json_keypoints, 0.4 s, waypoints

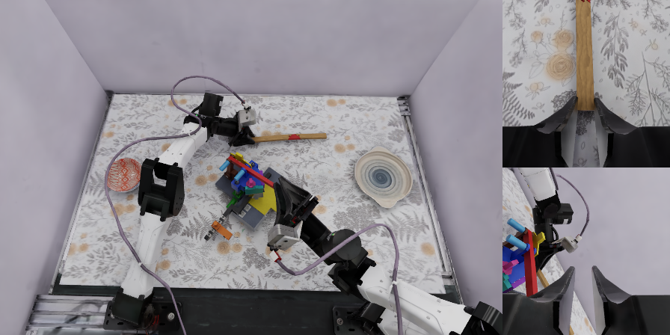R 276 -45 274, 66 73 19, 27 -46 84, 18. L 555 24 36, 10 -89 -44, -99 -10 -4, 18. Camera -5 10 909, 46 2 -89, 2 -100 0
{"right": {"points": [196.6, -131.8, 251.4, 271.0, -35.9, 257.9, 281.3, -53.5, 289.8]}, "left": {"points": [542.9, 130.6, 88.6, 536.8, 21.7, 35.2, 574.1, 25.4, 36.5]}}

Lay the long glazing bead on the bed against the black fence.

{"right": {"points": [196.6, -131.8, 251.3, 271.0, -36.0, 257.8, 281.2, -53.5, 289.5]}, "left": {"points": [542.0, 138.1, 99.5, 541.9, 29.9, 46.2, 566.6, 32.3, 47.0]}}
